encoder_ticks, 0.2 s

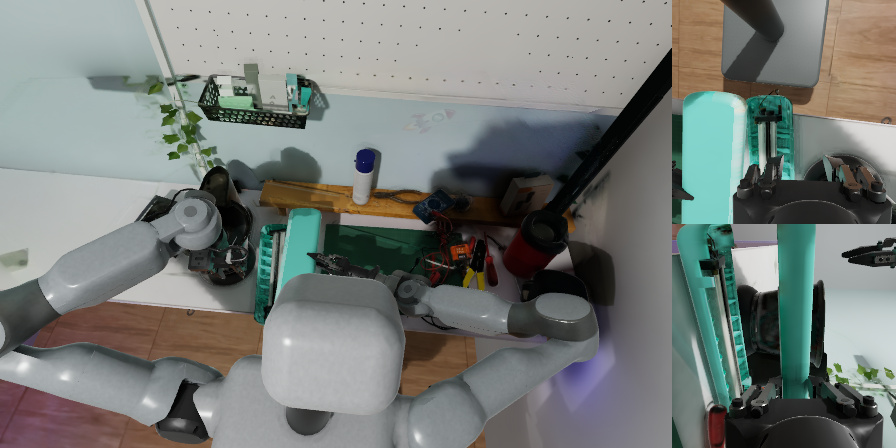R joints 39 33 -104 118 -20 3 29, 428 54 137, 34 94 -8, -3 9 100, 29. L joints 68 36 -63 -125 -29 -37 77, 310 231 219, 9 -5 -99, -11 99 -6, 47. Camera -114 -40 1119, 56 3 -83, 9 -100 2
2486,2419,861,3388,1825,2087,2373,29,2825,2452,1333,624,1714,1626,2929,47

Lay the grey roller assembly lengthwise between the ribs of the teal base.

2483,2500,884,3354,1854,2090,2341,0,2802,2475,1363,624,1716,1614,2901,47
